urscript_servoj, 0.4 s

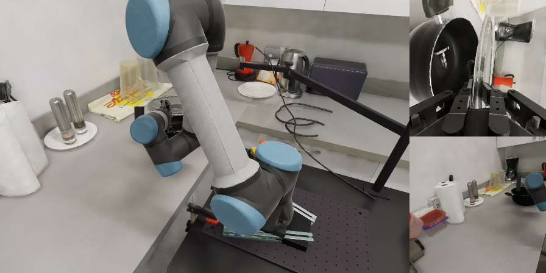R joints -195 -58 138 -225 -141 -61, 181 445 184, 89 29 -36, 34 12 93, 10. Camera -521 -38 675, 74 35 -58, 43 -91 0
servoj([-3.4078, -1.0045, 2.4076, -3.9245, -2.4623, -1.0673])
rq_move(226)

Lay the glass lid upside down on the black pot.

servoj([-3.4058, -0.9079, 2.4004, -4.0139, -2.4634, -1.0639])
rq_move(255)
